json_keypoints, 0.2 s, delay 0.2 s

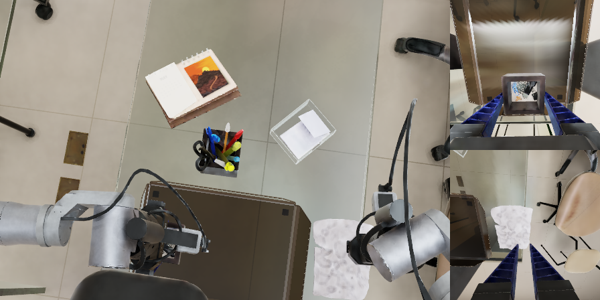R 240 -390 103, 4 1 -100, 9 -100 0, 25. L 210 22 45, 0 -26 -97, -100 1 0, 81. Camera 163 -99 1359, 19 2 -98, 14 -99 1
{"right": {"points": [235.8, -390.3, 222.8, 238.3, -367.0, 102.9, 242.4, -412.1, 102.8]}, "left": {"points": [210.4, 53.2, 161.0, 159.9, 22.9, 45.0, 260.7, 22.0, 45.2]}}

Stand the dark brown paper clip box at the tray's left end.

{"right": {"points": [235.7, -390.6, 222.7, 238.1, -366.9, 102.8, 242.4, -412.8, 102.7]}, "left": {"points": [209.7, 52.5, 151.7, 165.6, 22.2, 35.8, 252.6, 21.1, 35.7]}}
